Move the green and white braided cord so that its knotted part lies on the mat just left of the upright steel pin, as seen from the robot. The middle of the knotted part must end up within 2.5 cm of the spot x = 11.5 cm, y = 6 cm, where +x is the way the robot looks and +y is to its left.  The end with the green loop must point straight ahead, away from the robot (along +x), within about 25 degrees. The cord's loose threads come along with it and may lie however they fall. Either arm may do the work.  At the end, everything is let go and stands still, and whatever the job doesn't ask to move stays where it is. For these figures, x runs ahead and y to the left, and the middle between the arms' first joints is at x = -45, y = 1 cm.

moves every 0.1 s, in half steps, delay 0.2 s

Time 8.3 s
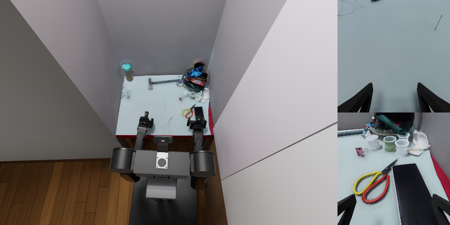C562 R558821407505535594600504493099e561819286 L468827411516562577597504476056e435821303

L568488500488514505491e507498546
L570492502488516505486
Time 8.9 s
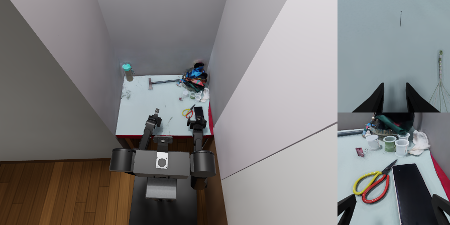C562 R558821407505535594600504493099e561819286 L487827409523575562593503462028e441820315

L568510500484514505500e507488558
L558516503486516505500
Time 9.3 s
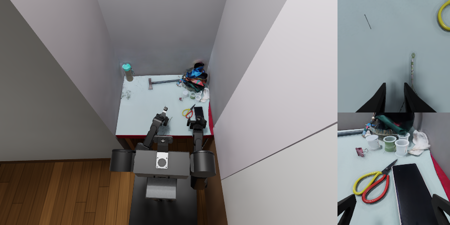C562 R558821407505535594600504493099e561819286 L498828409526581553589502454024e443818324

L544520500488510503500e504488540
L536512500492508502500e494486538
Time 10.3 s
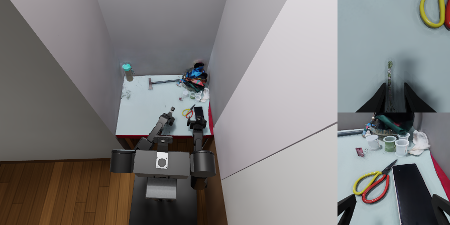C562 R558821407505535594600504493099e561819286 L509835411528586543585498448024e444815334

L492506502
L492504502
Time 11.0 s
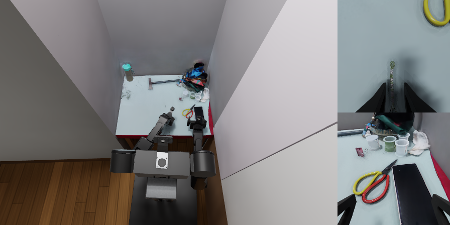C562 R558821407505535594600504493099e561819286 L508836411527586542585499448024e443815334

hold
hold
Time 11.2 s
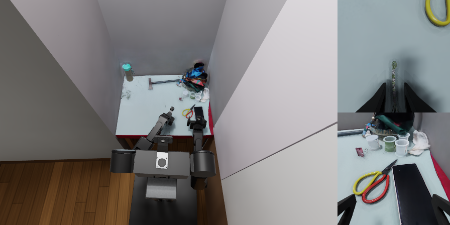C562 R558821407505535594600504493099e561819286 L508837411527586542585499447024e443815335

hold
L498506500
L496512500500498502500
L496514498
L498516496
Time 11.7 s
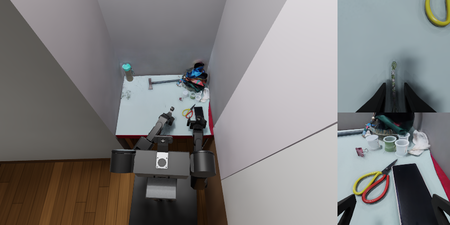C562 R558821407505535594600504493099e561819286 L508837411527586543585499448024e443815335

L496518498e484496507
L496514498e483494511
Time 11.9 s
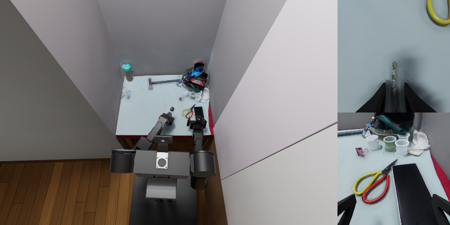C562 R558821407505535594600504493099e561819286 L508838411527586543585499448024e442814335

L494514496
L500506502
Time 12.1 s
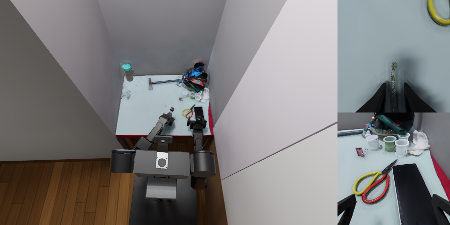C562 R558821407505535594600504493099e561819286 L507840411526587542585500448024e441814335

L500500500
L500500500
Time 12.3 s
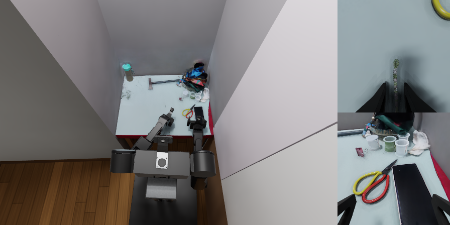C562 R558821407505535594600504493099e561819286 L507840411526587543585500448024e440814336

hold
hold
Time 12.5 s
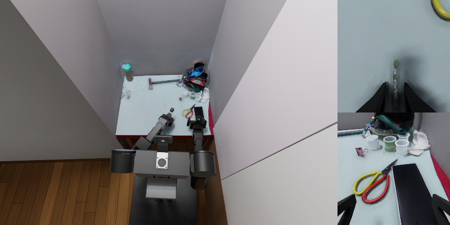C562 R558821407505535594600504493099e561819286 L507840411526587543585500448021e440814336

L500500500500500500488
L500502502500500500488
L500502500500500500481
L500502500500500500489
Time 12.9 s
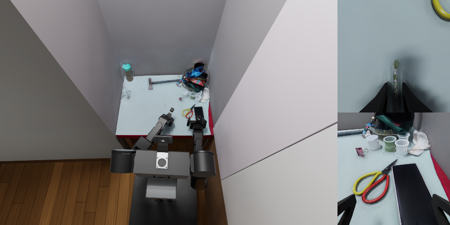C562 R558821407505535594600504493099e561819286 L507840411526587543586500448007e440814336

hold
hold
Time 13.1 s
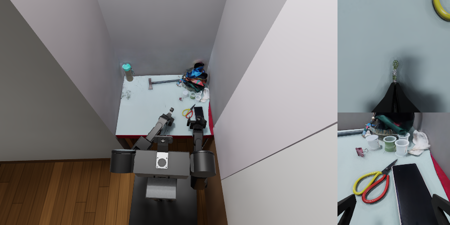C562 R558821407505535594600504493099e561819286 L507840411526587543586500448003e440814336

hold
L500490498
L500480498
L496460508
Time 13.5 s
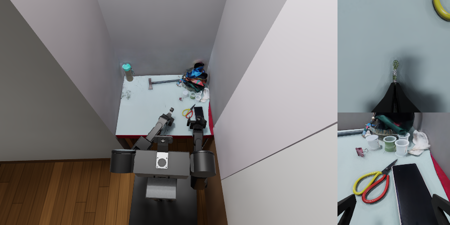C562 R558821407505535594600504493099e561819286 L507840411525587542586500448003e440814336

L493442520e484484533
L495446524506500496497e484484531
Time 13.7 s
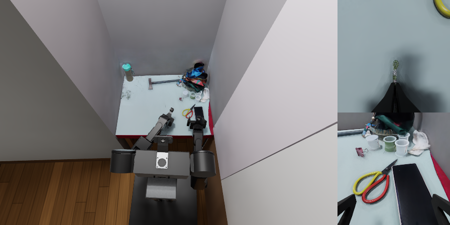C562 R558821407505535594600504493099e561819286 L507839410525588540585499448003e440813337

L495466518508500500497
L504488500
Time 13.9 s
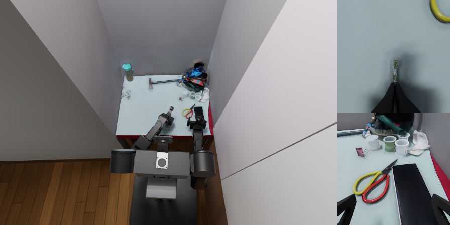C562 R558821407505535594600504493099e561819286 L505834414525587542585500448003e438812340

L506492496
L506492496
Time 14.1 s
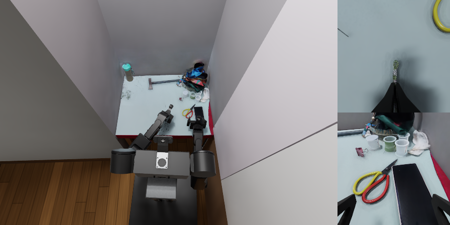C562 R558821407505535594600504493099e561819286 L505833414525587543586501448003e438811341

L506492498
L506494498
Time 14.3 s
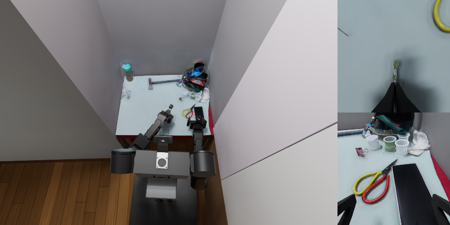C562 R558821407505535594600504493099e561819286 L505833414525587543586501448003e438811341

L504498498
L504500496
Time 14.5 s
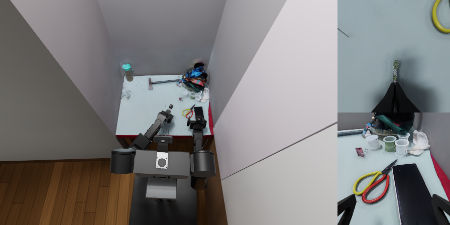C562 R558821407505535594600504493099e561819286 L505833414526587543586500448003e438811341

hold
hold
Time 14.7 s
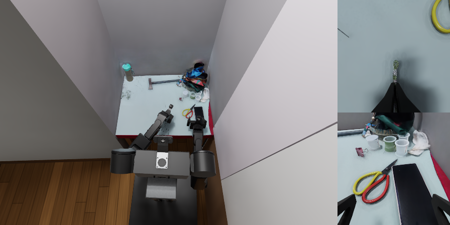C562 R558821407505535594600504493099e561819286 L505833414526587543586500448003e438812341

hold
hold
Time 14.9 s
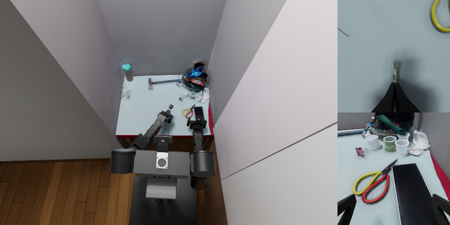C562 R558821407505535594600504493099e561819286 L505833414526587543586500448003e438812340

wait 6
L487496517500490500497
L474492531500480500497
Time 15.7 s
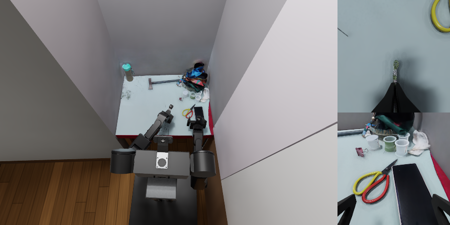C562 R558821407505535594600504493099e561819286 L505833414526587543586500448003e438812340

L464490546500470500497
L459492556500464498497
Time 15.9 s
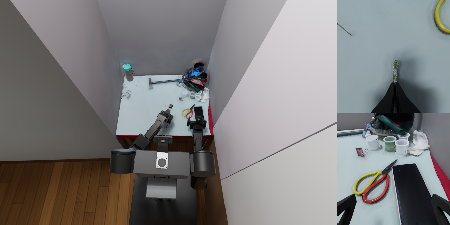C562 R558821407505535594600504493099e561819286 L503833415523587545589501453003e438812340

L461494564500464496497e514484533
L460498566500464498497e512480539
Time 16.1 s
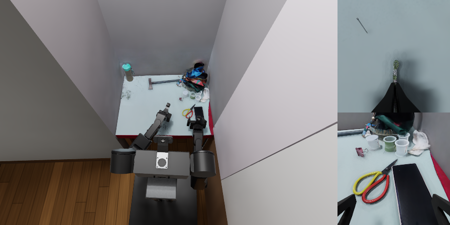C562 R558821407505535594600504493099e561819286 L498833419517587547594501465003e439811341

L465510562498468500497
L475520551498472500497
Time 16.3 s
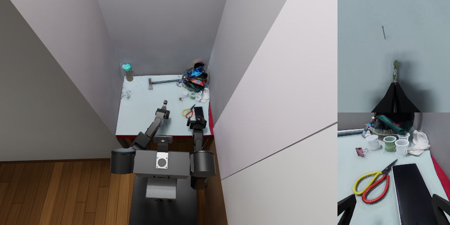C562 R558821407505535594600504493099e561819286 L494832425512586550597500477003e440810344

L488520543496478500497
L497512526496488500497
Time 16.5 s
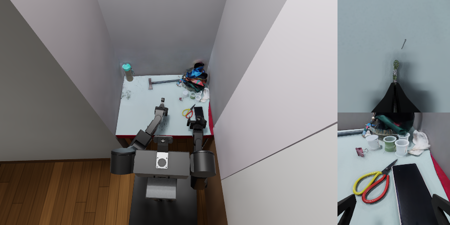C562 R558821407505535594600504493099e561819286 L491834431505586550599500489003e443809347

L497508524
L499510524e495484524
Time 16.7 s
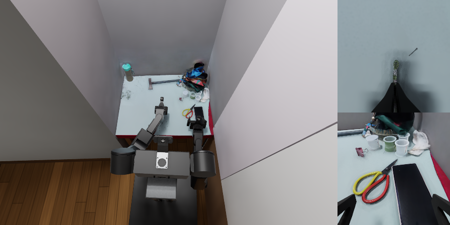C562 R558821407505535594600504493099e561819286 L490835433503587550600501492003e444808348

L499512524e493482526
L495508524500498502497
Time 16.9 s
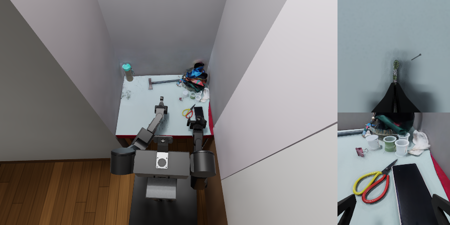C562 R558821407505535594600504493099e561819286 L491837435504587550600499493003e444807350

L489512521
L491514513
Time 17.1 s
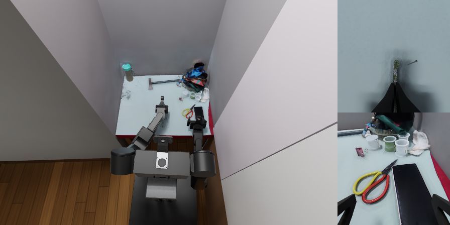C562 R558821407505535594600504493099e561819286 L491837436504586551600500493003e444806351

L495512510
L495510510e491490515
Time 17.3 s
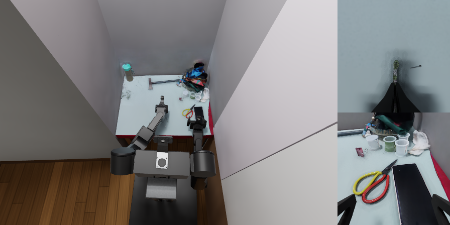C562 R558821407505535594600504493099e561819286 L491839436503586550600500493003e444806351

L494508508e489488517
L491502511
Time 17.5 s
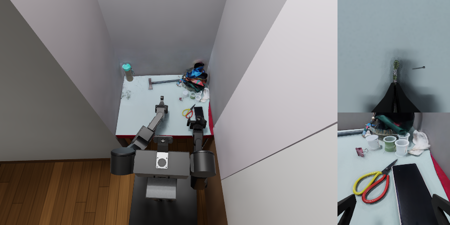C562 R558821407505535594600504493099e561819286 L492840436505587550600498494003e444805352

L485500511
L485502511
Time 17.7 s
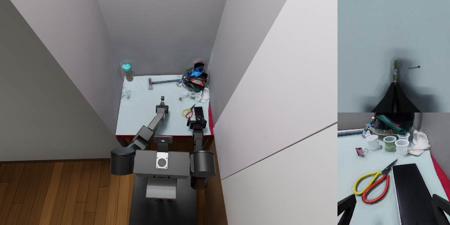C562 R558821407505535594600504493099e561819286 L492840437504586550600499493003e444805352

L486500509
L488500509
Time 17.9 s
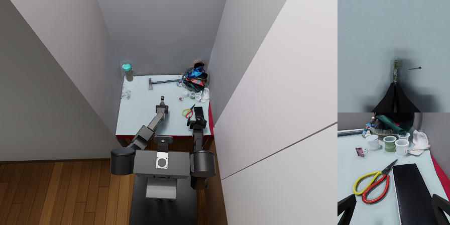C562 R558821407505535594600504493099e561819286 L492840437504587550600499493003e444805352

L490500509
L496500504
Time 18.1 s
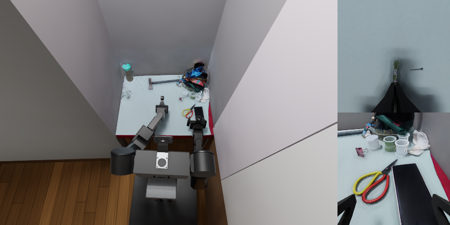C562 R558821407505535594600504493099e561819286 L491840438504587550600499494003e443805353

L498502500
hold
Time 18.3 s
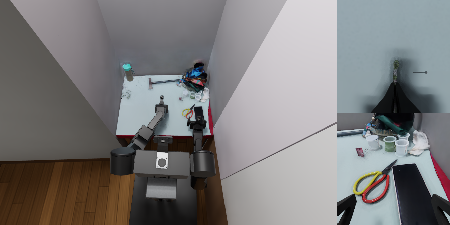C562 R558821407505535594600504493099e561819286 L491840438503587550600499494003e443805353

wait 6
L500500500500500500514
L500500500500500500513
L500500500500500500511
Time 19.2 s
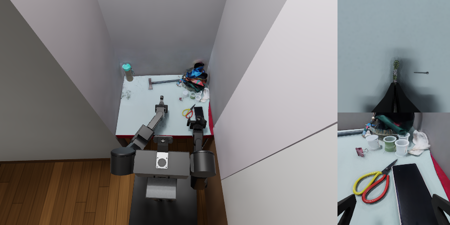C562 R558821407505535594600504493099e561819286 L491840438503587550600499494004e443805353

hold
hold
